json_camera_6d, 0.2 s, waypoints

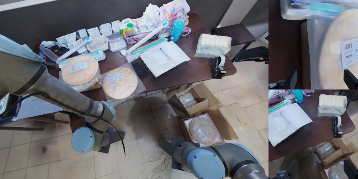R 405 -102 351, 16 -12 98, 98 12 -14, 87. L -586 -126 777, 54 19 82, 79 -45 -42, 88. Camera 749, -8 -39 -92
{"right": {"position": [0.405, -0.102, 0.351], "rotation": [0.098, -0.986, -0.138, 0.982, 0.118, -0.145], "gripper": 0.087}, "left": {"position": [-0.586, -0.126, 0.777], "rotation": [-0.293, -0.872, 0.392, 0.789, -0.452, -0.416], "gripper": 0.088}}

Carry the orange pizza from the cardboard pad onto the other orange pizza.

{"right": {"position": [0.405, -0.102, 0.351], "rotation": [0.098, -0.986, -0.138, 0.982, 0.118, -0.145], "gripper": 0.087}, "left": {"position": [-0.588, -0.124, 0.780], "rotation": [-0.300, -0.869, 0.393, 0.782, -0.460, -0.421], "gripper": 0.088}}
